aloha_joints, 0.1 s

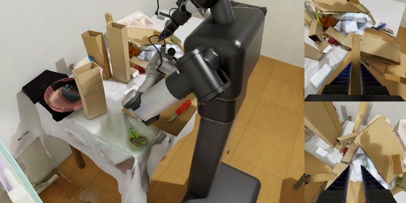R joints -13 -50 -14 -113 -62 78 -100, 445 -335 190, 61 28 -74, 42 -91 0, 35. L joints -48 23 -63 -112 22 61 60, 316 -159 114, 36 -65 -67, -87 -50 1, 27. Camera -185 788 928, 37 -61 -70, -86 -52 0
[-0.836, 0.401, -1.105, -1.963, 0.387, 1.067, 1.043, 0.26, -0.222, -0.870, -0.252, -1.971, -1.080, 1.363, -1.751, 0.34]

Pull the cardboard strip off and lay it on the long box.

[-0.856, 0.365, -1.115, -1.924, 0.398, 1.056, 1.058, 0.00, -0.222, -0.870, -0.252, -1.971, -1.080, 1.363, -1.751, 0.35]
